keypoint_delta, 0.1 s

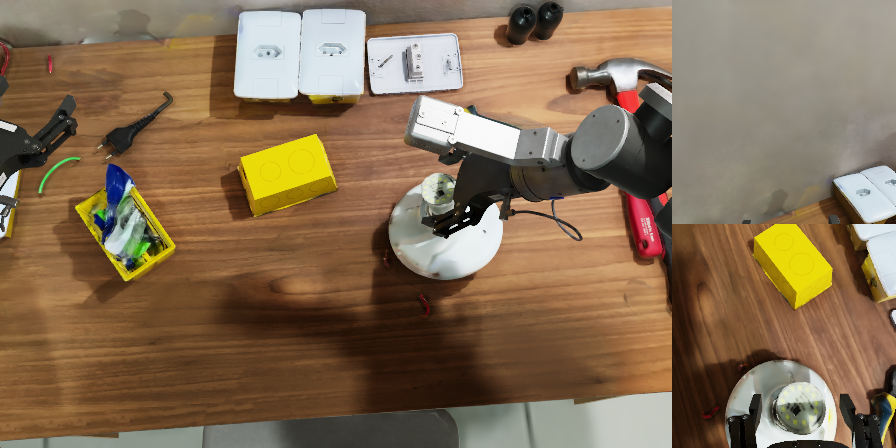R 120 846 284, -48 86 15, 29 -1 96, 69. L -312 740 346, 32 25 91, 95 -3 -32, 70. Camera 952, 0 96 28, 100 0 0

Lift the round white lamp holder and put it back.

R500503500499500496501500504
